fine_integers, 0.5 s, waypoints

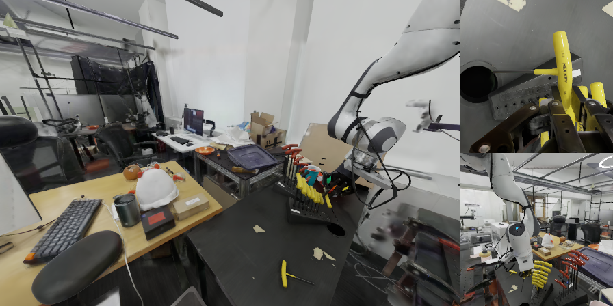R 431 -123 176, 29 28 -91, 85 36 38, 13. Camera 323 526 565, 70 -62 -36, -66 -75 1
43106,-12335,17597,16165,25073,6205,1295

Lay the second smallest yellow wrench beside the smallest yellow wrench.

43955,1028,11126,15941,29447,-3035,0
